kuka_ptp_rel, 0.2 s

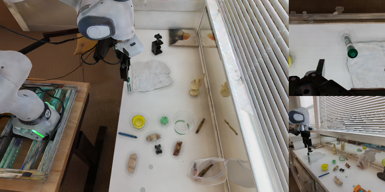R joints -7 -16 32 -144 9 130 17, 396 190 158, 0 0 -100, -3 100 0, 88. Camera 519 -329 764, -5 55 -83, 100 8 0

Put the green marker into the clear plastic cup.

PTP_REL {A1 -0.26, A2 1.32, A3 0.48, A4 -0.63, A5 -0.56, A6 1.92, A7 0.51}
